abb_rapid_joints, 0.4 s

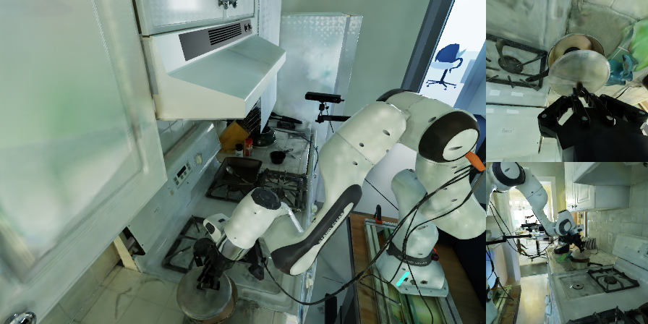R joints 35 20 -8 -122 -9 172 18, 612 330 143, 47 20 -86, -34 94 3, 21. Camera 392 683 803, 23 -81 -54, -96 -27 0
MoveAbsJ [35.2,19.8,-7.5,-122.1,-8.6,172.1,18.1], vmax, fine, tool0;
g_MoveTo 21.0;

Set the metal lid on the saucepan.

MoveAbsJ [36.3,17.3,-8.7,-125.3,-9.7,173.0,19.0], vmax, fine, tool0;
g_MoveTo 0.0;
